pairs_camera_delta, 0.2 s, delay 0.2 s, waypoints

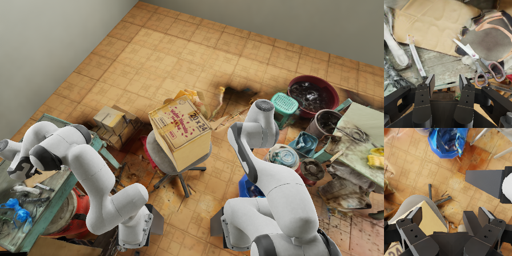R 263 82 1054, -1 51 86, 0 86 -51, 85. L -894 248 1262, -2 50 86, 59 -69 41, 40. Camera 1388, 2 -48 -88

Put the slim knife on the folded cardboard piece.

R: position x=+0 y=+0 z=+0 | L: position x=+3 y=+77 z=-29 rotation rx=+1.9 ry=-8.8 rz=-15.4 grip=+1
